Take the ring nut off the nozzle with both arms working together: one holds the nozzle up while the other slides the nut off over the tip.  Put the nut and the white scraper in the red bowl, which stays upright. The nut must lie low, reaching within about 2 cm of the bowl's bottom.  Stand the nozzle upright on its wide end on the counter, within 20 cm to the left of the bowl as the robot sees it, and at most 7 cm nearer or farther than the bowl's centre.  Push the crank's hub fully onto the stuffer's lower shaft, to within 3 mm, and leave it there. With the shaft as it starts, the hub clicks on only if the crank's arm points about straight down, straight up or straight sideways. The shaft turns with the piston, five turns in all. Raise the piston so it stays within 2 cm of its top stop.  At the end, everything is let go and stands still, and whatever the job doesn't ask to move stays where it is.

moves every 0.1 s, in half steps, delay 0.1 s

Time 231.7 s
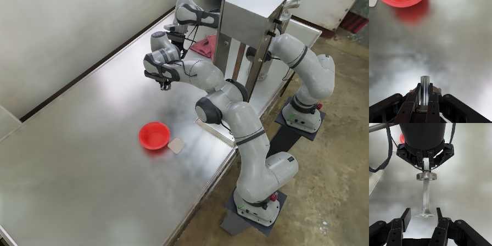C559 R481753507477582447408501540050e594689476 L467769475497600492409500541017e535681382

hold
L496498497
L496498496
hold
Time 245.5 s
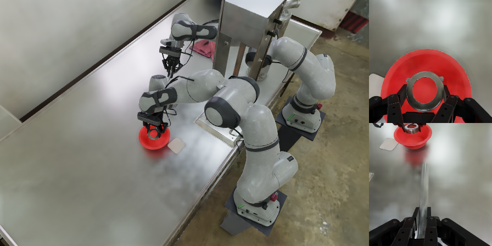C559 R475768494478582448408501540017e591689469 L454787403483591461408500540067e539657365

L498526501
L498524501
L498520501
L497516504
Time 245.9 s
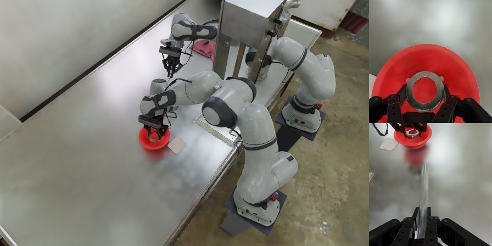C559 R475768494478582448408501540017e591689469 L454793403483591461408500540067e537659367

L499514503
L498514501
L498514501
L498514501
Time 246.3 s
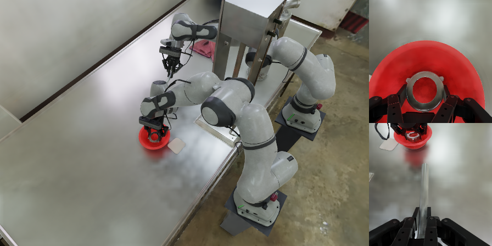C559 R475768494478582448408501540017e591689469 L454796403483591461408500540067e536661368

L499510503
L499504503
hold
hold
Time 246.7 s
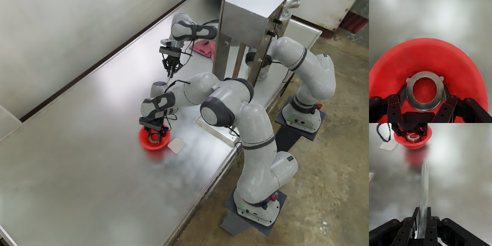C559 R475768494478582448408501540017e591689469 L454798403483591461408500540067e536662369

hold
hold
L500500500500500500514
L500500500500500500511
L500500500500500500511
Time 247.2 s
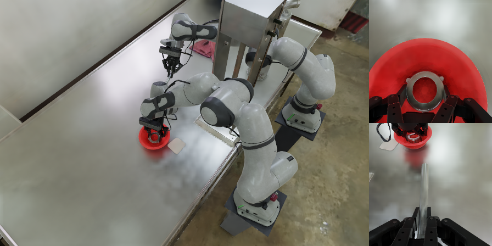C559 R475768494478582448408501540017e591689469 L454798403483591461408500540070e536662369

L500500500500500500505
hold
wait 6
L504480509
L507458519
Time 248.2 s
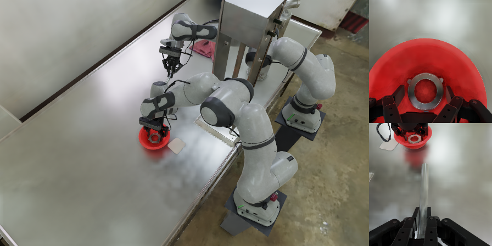C559 R475768494478582448408501540017e591689469 L454797403483591461408500540078e536661369

L522432527501502497500
L534424528503504496500
L553454511510514493500
L566486494513520491500
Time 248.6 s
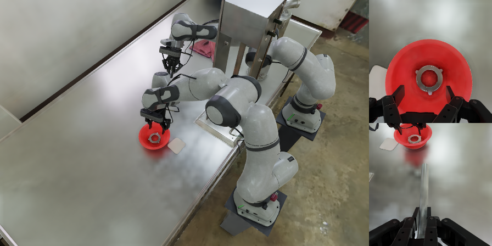C559 R475768494478582448408501540017e591689469 L459784409483592464410501544078e541655365

L555506486513516491500
L552506487513516491500
L559502493513520491500
L557504489512516492500
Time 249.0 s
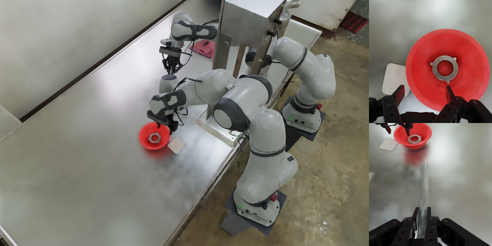C559 R475768494478582448408501540017e591689469 L471784407486596474417503556078e545647357

L555504488512516492500
L549504491513518491500
L555506488514516493500
L529500492507510496500
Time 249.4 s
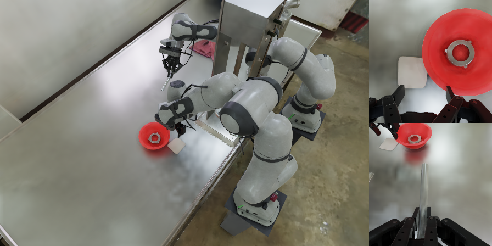C559 R475768494478582448408501540017e591689469 L483785405489598485425502566078e549642351

L521500496505508497500
L522502500504508496500
L529502495506508495500
L521500494505506497500
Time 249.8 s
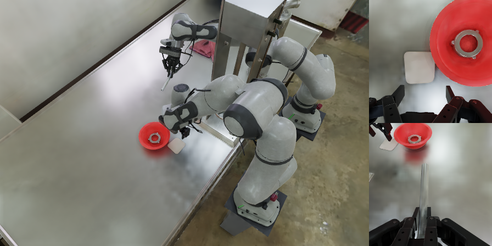C559 R475768494478582448408501540017e591689469 L488786404491599489430502571078e551640347

L516500496505506497500
L517502498504506498500
L515500499504504498500
L514498497504504498500
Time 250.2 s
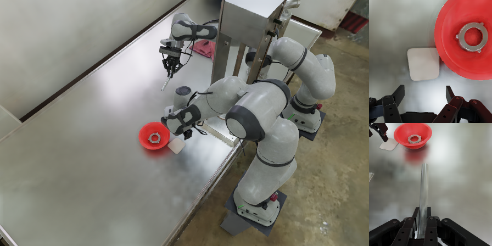C559 R475768494478582448408501540017e591689469 L492786403493599492433501574078e552639345

L514500497505504497500
L507500496
hold
hold
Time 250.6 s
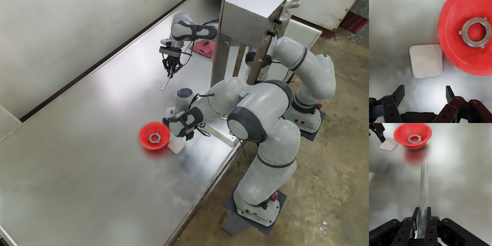C559 R475768494478582448408501540017e591689469 L494786402494600495434500575078e553638344

hold
L493516495500500500510
L484536486500500500510
L481550485500500500507
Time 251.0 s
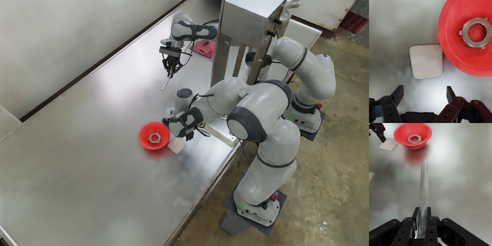C559 R475768494478582448408501540017e591689469 L493788402494600495434500575084e552639345

L487546491
L493532499
L492526497
L491522496
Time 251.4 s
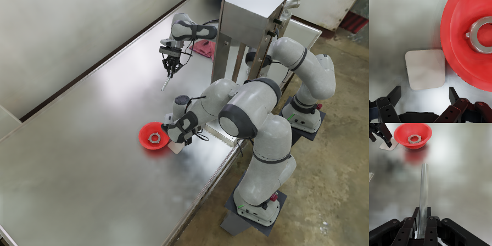C559 R475768494478582448408501540017e591689469 L491796400494600494434500575088e547642350

L495518498
L498516501
L498516501
L498516501
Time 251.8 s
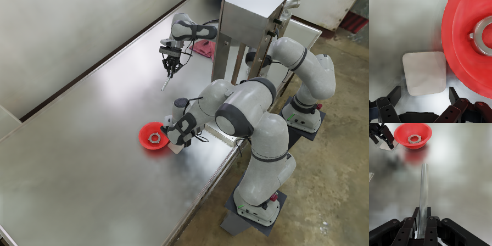C559 R475768494478582448408501540017e591689469 L491800399494600494434500575088e545644352

L498516501
L497512499
L497508499
hold
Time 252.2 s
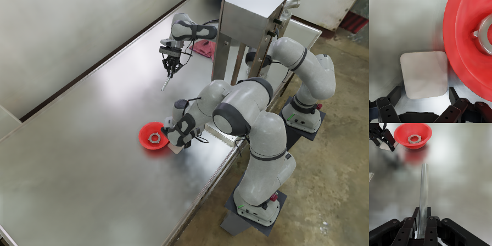C559 R475768494478582448408501540017e591689469 L491803399494600494434500575088e544646353

hold
hold
L498500501500500500460
L498500501500500500460
L500500500500500500460
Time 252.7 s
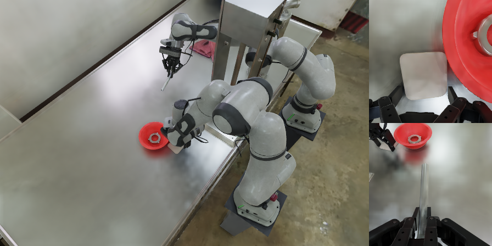C559 R475768494478582448408501540017e591689469 L490802399494600495434500575080e544646353

L502500499500500500460
L502500499500500500460
L500500500500500500460
hold
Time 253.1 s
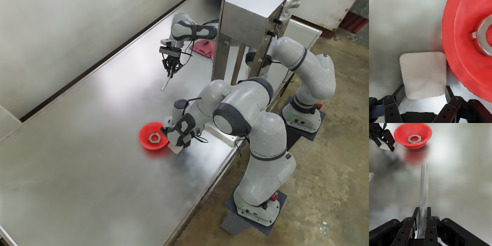C559 R475768494478582448408501540017e591689469 L490802399494600495434500575076e544645353

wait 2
L521496503
L542494508
L554462509
L546434506
L515406499498496501490
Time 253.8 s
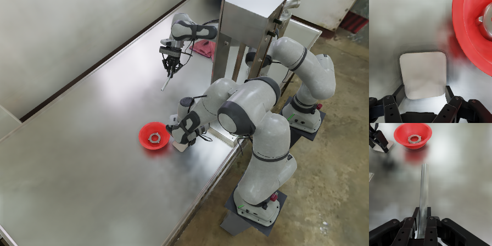C559 R475768494478582448408501540017e591689469 L498798401494600495434500575076e549643351

L494404501498494501490
L459440507498490501490
L440476510497486499490
L436500510499486498490
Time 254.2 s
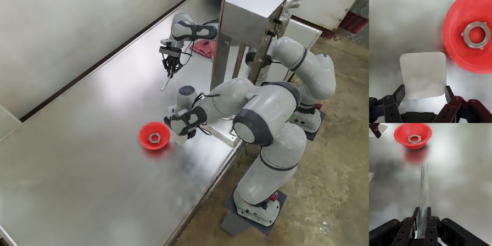C559 R475768494478582448408501540017e591689469 L494782402494600494430500571076e556637341

L437498514500486500490
L437492514500486500490
L436498510497486499490
L434502511499486498490
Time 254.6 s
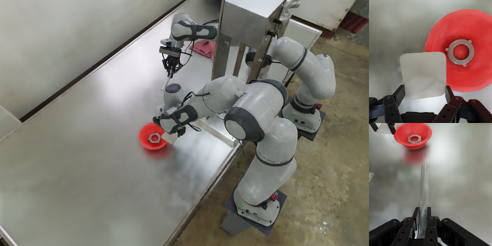C559 R475768494478582448408501540017e591689469 L480781405495600494422500563076e550640346

L436500514500486500490
L441496512500488500490
L463498507497492499490
L474500506499494498490
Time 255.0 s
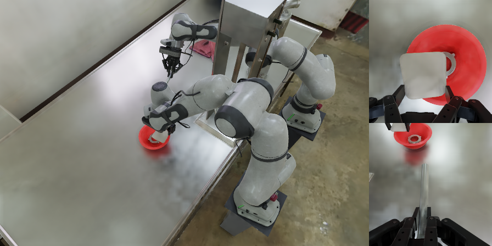C559 R475768494478582448408501540017e591689469 L468781407495600493417500556076e544644351

L471498505500492500490
L466498504500492500490
L475500504
L483500506499496498490
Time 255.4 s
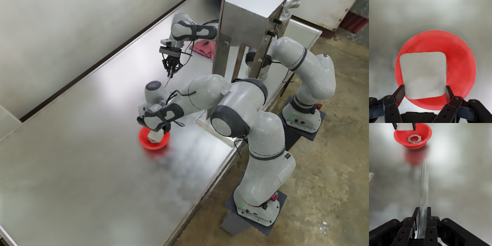C559 R475768494478582448408501540017e591689469 L462781408496600493414500552076e541647353

L486500503
L485498501500496500490
L487498500
L486500503500496500490
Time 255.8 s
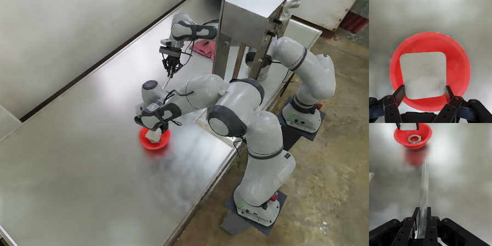C559 R475768494478582448408501540017e591689469 L458781409496600493413500550076e539648354

L487500502
L494500501
hold
hold
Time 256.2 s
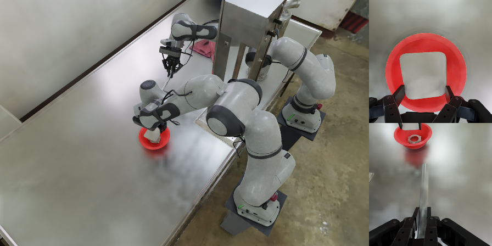C559 R475768494478582448408501540017e591689469 L457781409496600493413500549076e538649355

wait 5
L500520500
L500538500498498501490
L498548501
L497538504
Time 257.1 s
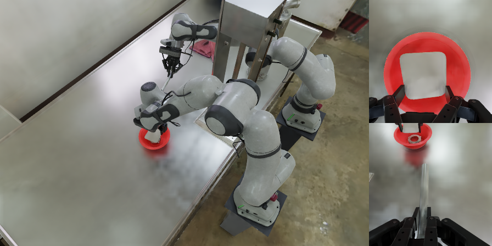C559 R475768494478582448408501540017e591689469 L457786409496600492412501548076e537651356

L496524502
L496516502
L496518502
L497516504
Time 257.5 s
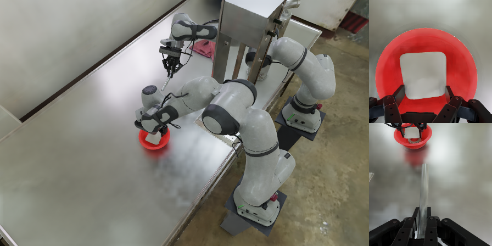C559 R475768494478582448408501540017e591689469 L457791409496600492412501548076e535653358

L497516504
L497516504
L498516501
L498514501
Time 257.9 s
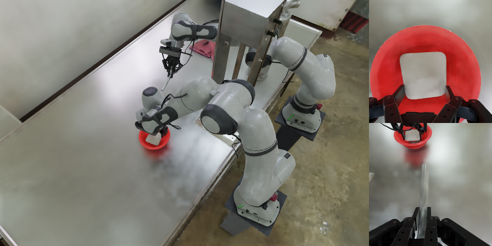C559 R475768494478582448408501540017e591689469 L457794409496600492412501547076e534655359

L499508503
L497504504
hold
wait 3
L498502501500500500514
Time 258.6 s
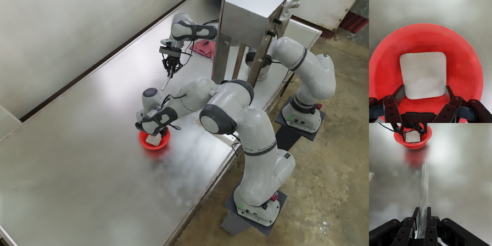C559 R475768494478582448408501540017e591689469 L457795409496600492412500548076e534656360

L500500500500500500512
L500500500500500500512
L500500500500500500506
hold
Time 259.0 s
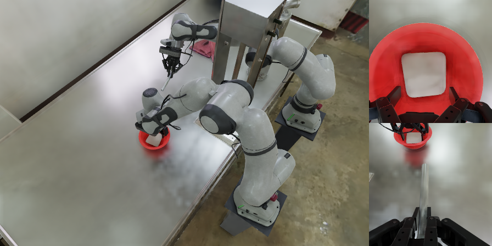C559 R475768494478582448408501540017e591689469 L457796409496600492412500548088e534656360

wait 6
L501474502
L502448504
L507418519504500498500
L511412530507500496500
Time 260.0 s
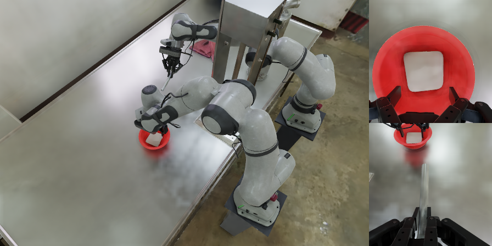C559 R475768494478582448408501540017e591689469 L456788410496600493412500547088e535653358

L512440550513498491500
L510466560517496489500
L506484560520498490500
L506480562520498490500
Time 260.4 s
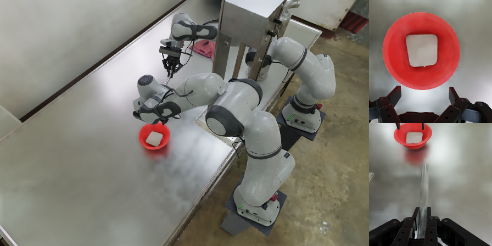C559 R475768494478582448408501540017e591689469 L459776421501600504411500546088e538650355

L507474563520498490500
L506476562518498491500
L509480563518498491500
L509478563520498490500
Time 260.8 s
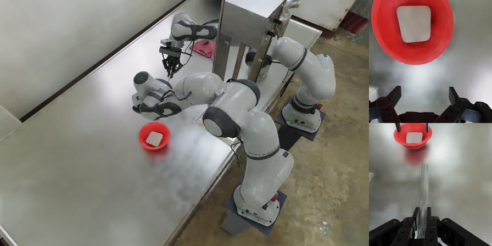C559 R475768494478582448408501540017e591689469 L460771435508598518410499544088e536651355

L506476562519498488500
L506478562517498489500
L508478565520498490500
L508478565518498491500
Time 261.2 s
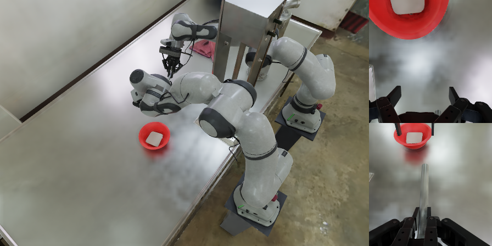C559 R475768494478582448408501540017e591689469 L462766448514594532409500542088e533653356

L506478560518498491500
L506476564520498490500
L509478563520498490500
L510496560514498493500
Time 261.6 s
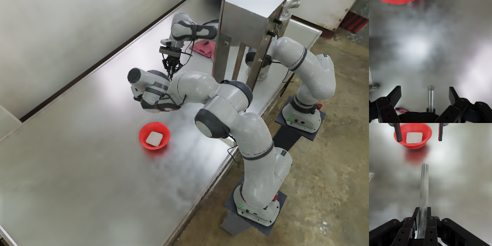C559 R475768494478582448408501540017e591689469 L463761462520587545409500541088e530657357

L512512555511500495500
L511518548509500496500
L505512533507498496500
L503512519
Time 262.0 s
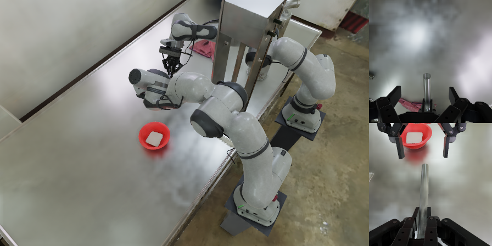C559 R475768494478582448408501540017e591689469 L466763472523582552408500540088e528661360

L505518513
L505522513
L505516513
L504510509
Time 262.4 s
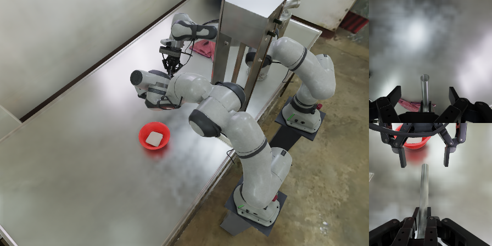C559 R475768494478582448408501540017e591689469 L467766475523582553408501539088e527664362

L504510507
L503512510
L503514510
L502508508
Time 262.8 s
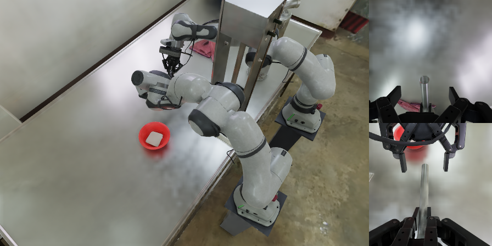C559 R475768494478582448408501540017e591689469 L467768477523582553408500539088e526665363

L502504504
hold
hold
hold
L502500499498500501460
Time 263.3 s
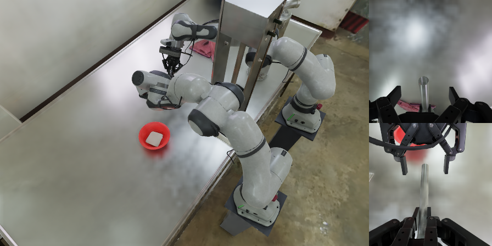C559 R475768494478582448408501540017e591689469 L467769477523581553408500539088e526666364

L500500500498500501460
L499500498498500501460
L499500498500500500460
L500500500500500500460
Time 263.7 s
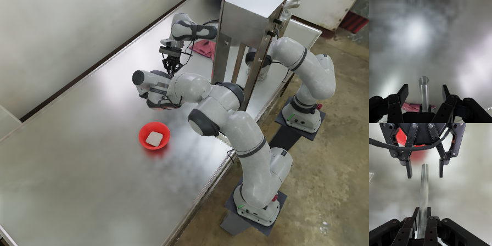C559 R475768494478582448408501540017e591689469 L467769477523582553408500539062e526666364

L500500500500500500460
L500500500500500500460
L500500500500500500461
L500500500500500500470
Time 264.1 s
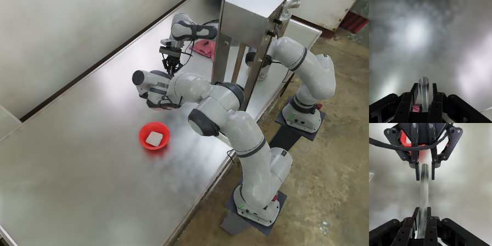C559 R475768494478582448408501540017e591689469 L467769477523582553408500539025e526666364

L500500500500500500479
L500500500500500500483
L500500500500500500483
L500500500500500500483
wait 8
R500500500500500500540
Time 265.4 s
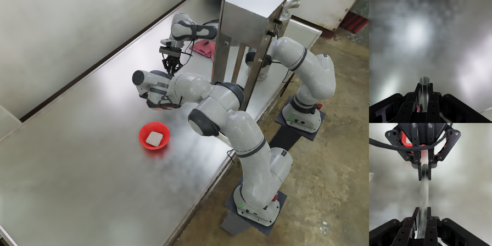C559 R475768494478582448408500540017e591689469 L468769477523582553408500540017e526666364

R500500500500500500540
R500500500500500500540
R497500504501502502540
R497502504501502502535
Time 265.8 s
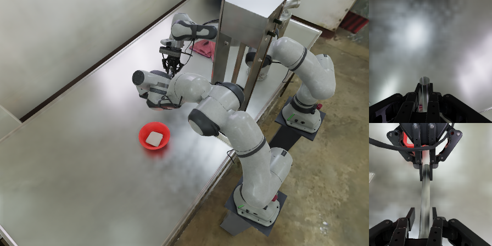C559 R475768494478582447408501540040e591689469 L467769477523582553408500539017e526666364

R500500500500500500526
R499500498500500500517
R500500500500500500508
hold
